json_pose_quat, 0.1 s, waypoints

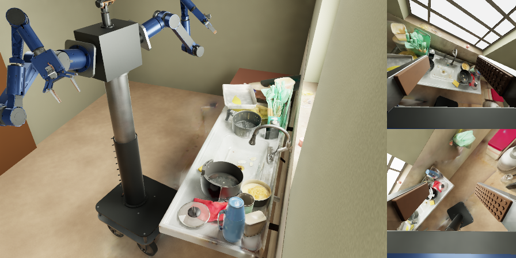R 246 -503 866, 55 2 -83, -52 -77 -37, 75. L 329 525 872, 80 0 -60, 30 -87 40, 75. Base. Camera 1171 -1103 1397, -43 70 -56, 85 52 0
{"right": {"position": [0.246, -0.503, 0.866], "rotation": [0.108, -0.903, 0.321, -0.267], "gripper": 0.075}, "left": {"position": [0.329, 0.525, 0.872], "rotation": [0.115, 0.864, 0.232, 0.432], "gripper": 0.075}, "base": [0.000, 0.000, 0.000]}

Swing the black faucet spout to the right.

{"left": {"position": [0.328, 0.525, 0.871], "rotation": [0.115, 0.865, 0.232, 0.431]}, "base": [0.009, -0.003, -0.005]}
